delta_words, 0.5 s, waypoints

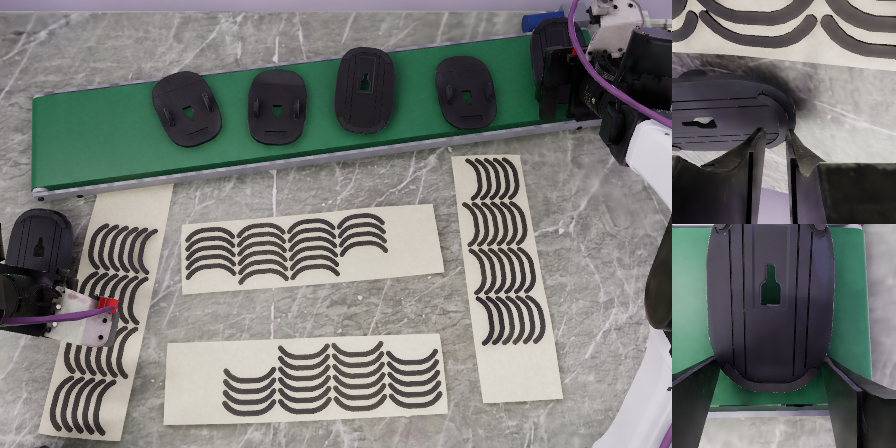R 353 806 561, -12 57 81, 99 0 15, 78. L -374 830 254, 6 95 29, -17 30 -94, 16. Camera 863, 2 92 39, 100 -2 0

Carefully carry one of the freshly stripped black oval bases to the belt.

R down 10 near 2 tipnear 1 close 13 L right 1 up 1 tipaway 0
